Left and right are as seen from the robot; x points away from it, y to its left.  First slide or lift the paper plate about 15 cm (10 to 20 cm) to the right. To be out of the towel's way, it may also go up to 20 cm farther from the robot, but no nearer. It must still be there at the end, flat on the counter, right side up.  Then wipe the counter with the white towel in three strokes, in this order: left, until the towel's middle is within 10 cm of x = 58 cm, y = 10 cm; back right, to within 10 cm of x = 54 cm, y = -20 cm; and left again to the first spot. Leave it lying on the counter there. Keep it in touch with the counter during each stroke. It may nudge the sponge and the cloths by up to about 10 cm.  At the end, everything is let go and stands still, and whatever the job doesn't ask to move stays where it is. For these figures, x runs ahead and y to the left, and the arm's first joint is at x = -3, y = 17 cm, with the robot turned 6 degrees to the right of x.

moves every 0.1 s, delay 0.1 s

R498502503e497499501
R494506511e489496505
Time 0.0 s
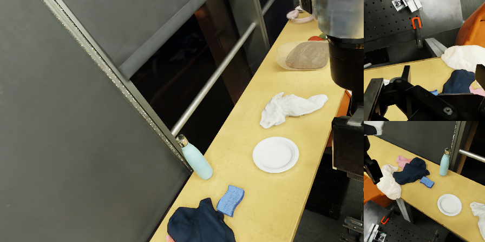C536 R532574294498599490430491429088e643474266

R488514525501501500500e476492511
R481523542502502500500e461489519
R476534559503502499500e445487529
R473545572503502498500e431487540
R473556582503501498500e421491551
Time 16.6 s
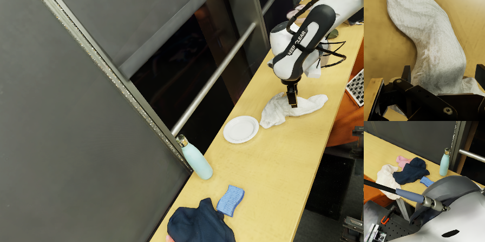C536 R548679438500600499464500407089e594541357

hold
R502514502500499500460
R505527504500498500460
R505526504500498500460
R503523506501498501460
R501519503500499500460
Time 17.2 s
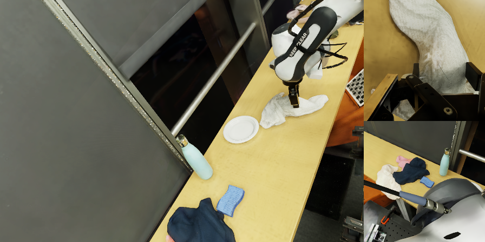C536 R549680438500600500464500407061e594542357

R499520499499499500460
R498521497499499500460
R498522496499499500462
R498513496499499500463
R498504496499499500463
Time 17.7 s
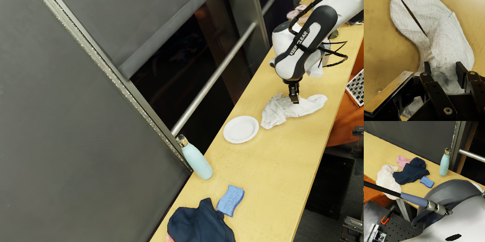C536 R549680440500600501464501407038e594542357

R498496489499496500490
R498488482499493500490
R496488469499488500490
R495489459498484500490
R492492452499483500490
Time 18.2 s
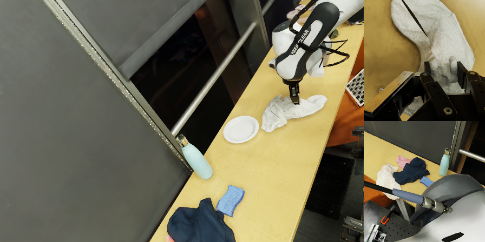C536 R548678435500600501471500404038e595538357

R490493449499483500490
R489494449499484500490
R486494451500486499490
R484496451500488499472
R481498451499490499477
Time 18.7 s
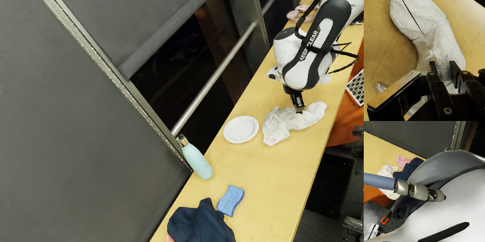C536 R544677419499600500490500400023e594528354

R478498454500492499477
R477498456500494499477
R477498459501496499490
R476498461
R475498463
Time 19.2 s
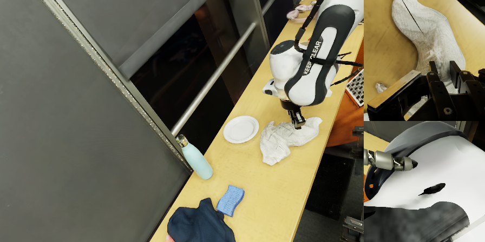C536 R535677400499600498502498400023e588523350

R475497465
R474497467501502498490
R473497468502502498490
R473497470502502498490
R472498470502502498490
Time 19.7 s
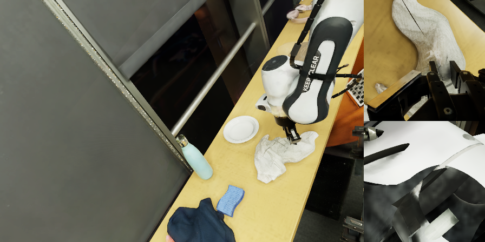C536 R525677384499600497503497400023e581520344

R471498470502502499490
R472498473503503499490
R481498484503503499490
R490498494503503499490
R505497513502502499490
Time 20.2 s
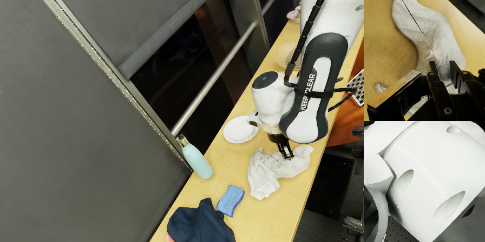C536 R516677371499600498503498400023e574519339

R517498527502503499490
R526498538502502499490
R531498544
R531499545
R529499546
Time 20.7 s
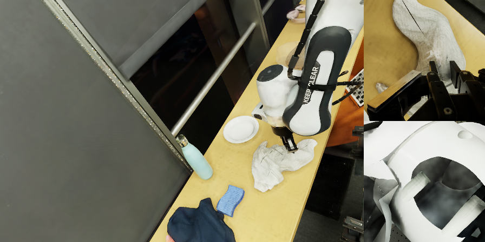C536 R523676379500600499500499400023e577519341

R526499546
R523500545
R522501546
R521503546
R520505546
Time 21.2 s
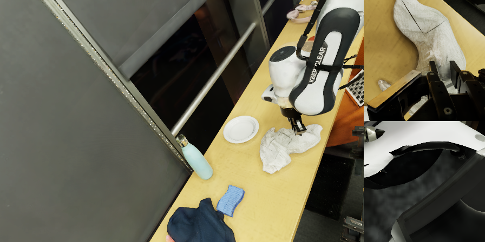C536 R534675394499600501500501400023e585519346

R519507547
R518508548
R517508548
R516508549
R516508550
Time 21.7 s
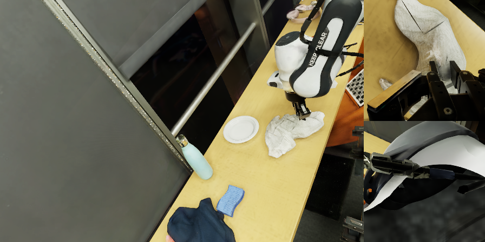C536 R544674410500600501501501400023e592522351

R514509549
R507509536
R501509524
R489509501
R481508484
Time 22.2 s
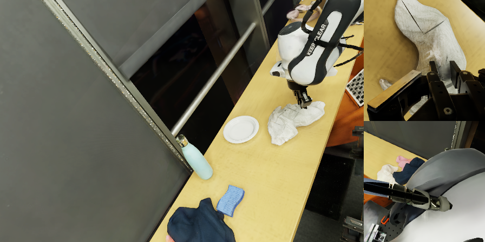C536 R549674422500600502501502400023e597526354

R475506471
R473505463
R473502461
R474499460500503500490
R477497460500503499490
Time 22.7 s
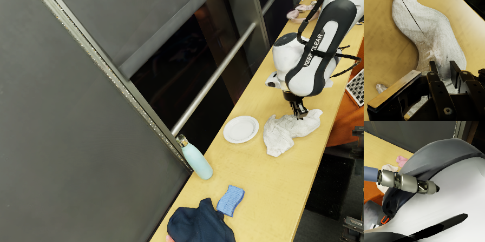C536 R541677410499600499503499400023e593526353

R479497461501503498490
R478497462501503498490
R477497463502503498490
R476497465502502498490
R475497467502502498490
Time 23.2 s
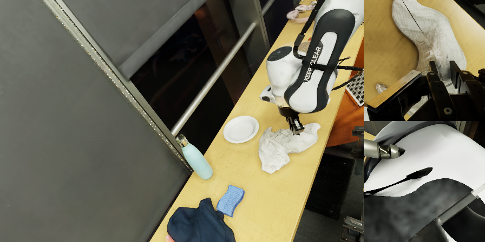C536 R531677393499600498503498400023e586522348

R474497468502502498490
R475497470502503499490
R483498482502503499490
R485498486502503499490
R486498490502502499490
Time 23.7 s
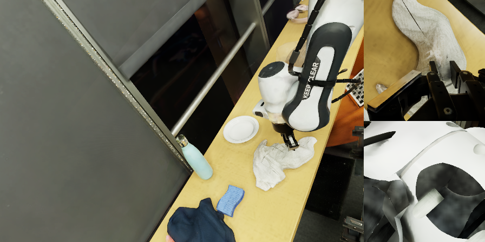C536 R522677379499600498503498400023e579520342

R485498491502502499490
R485498491502502499490
R486498493502503499490
R489498495502503499490
R491498497503503499490
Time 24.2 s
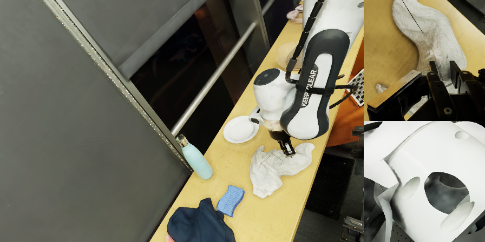C536 R517677373500600497503497400023e575519340

R492498499503502499490
R492498499502502499490
R492498499502502499490
R492498500502503499490
R494498502502503499490
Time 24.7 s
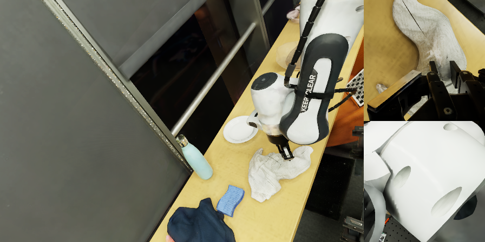C536 R515676370500600498503498400023e574519338

R496498504502503499490
R497498505502502499490
R498499506502502499490
R498499506502502499490
R498499505
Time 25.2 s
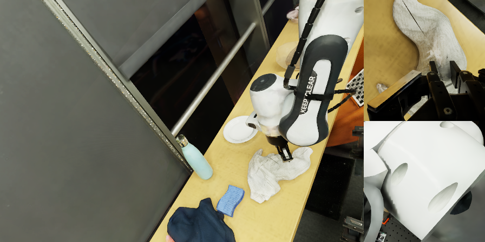C536 R515676370500600498502498400023e573519337

R497499504
R497500504
R498500503
R499501502
R499502501
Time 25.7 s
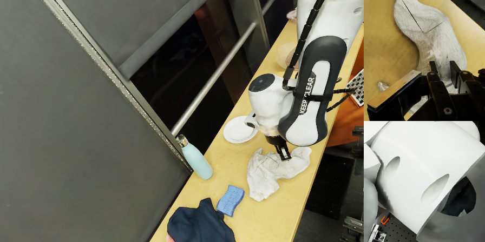C536 R514676371500600500501500400023e572518336

hold
R499502500
R500502500
R500502499
R500502499
R500502499
R500502499
R500502499
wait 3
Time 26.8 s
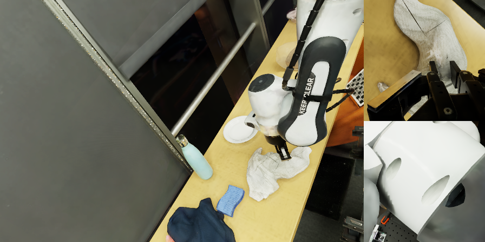C536 R514676371500600500501500400023e572519337

hold
hold
R500499500500500500540
R500499500500500500540
R500495500500500500540
R500492499499500500540
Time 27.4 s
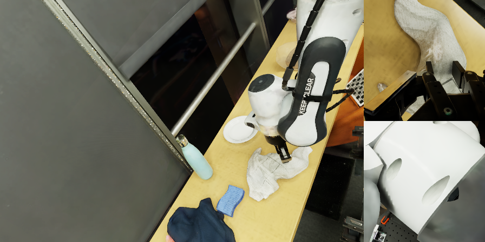C536 R514676371500600500501500400037e572519337

R500476499499500500540
R501460499500500500538
R503447500500500500529
R507440498500499499519
R510454495499499499510
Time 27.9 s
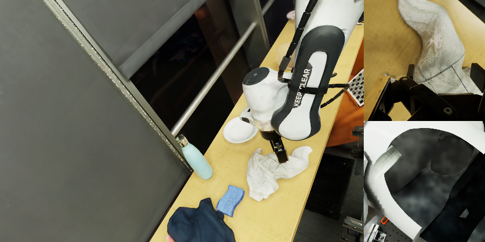C536 R511668372499600500499500400083e574514336

R512470493
R513485492
R512494492
R510497494
R506496496
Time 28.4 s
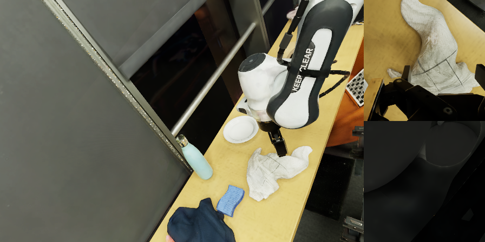C536 R513660371501600499499499400088e577507333

R503494499
R500495500
R499496501
R498499501
hold
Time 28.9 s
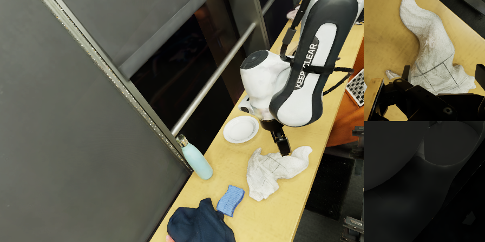C536 R514658371501600499501499400088e579505333

R499502501
R499502501
R499502501
R499502501
R499502501
R499502501
R499502501
R499502501
R489501494
R479500487
R467499479
R459499474
R461499476
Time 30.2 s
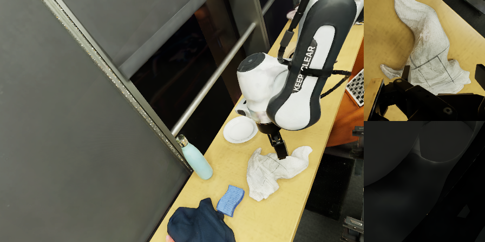C536 R510657367499600499502499400088e577505331

R461500476
R464500478501502498500
R467500480501503497500
R477501487500503497500
R480501490500503497500
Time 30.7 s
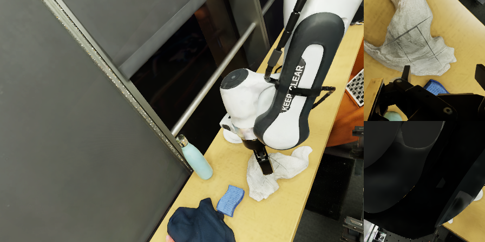C536 R496656356498600499503499400088e571507327

R484501493500503497500
R484501493500503497500
R485501492500503497500
R487501492500503497500
R488501493500503497500
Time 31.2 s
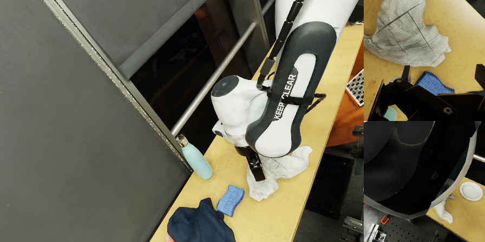C536 R490656353497600499503500400088e569508325

R490501493500503496500
R490501494500503496500
R490501494500503497500
R492501495500502497500
R495501497500502497500
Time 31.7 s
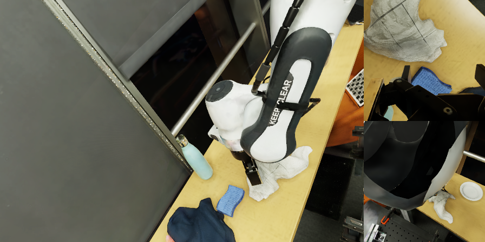C536 R487656350497600499503499400088e567509324

R497501499500503497500
R498501499500503497500
R498501499500503497500
R498501499500502497500
R498501500
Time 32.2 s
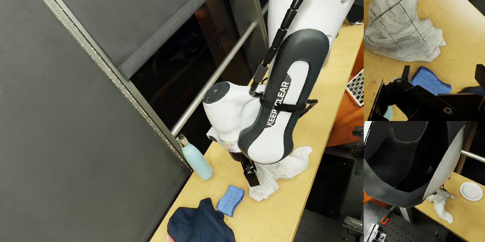C536 R487656350499600499501499400088e566509323

hold
hold
hold
hold
hold
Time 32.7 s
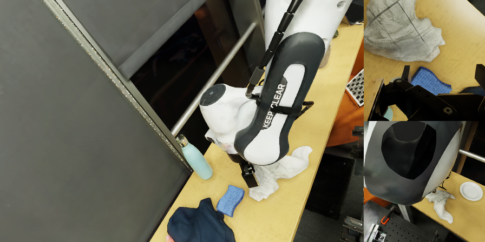C536 R486656350500600499500499400088e566510323

hold
hold
hold
hold
hold
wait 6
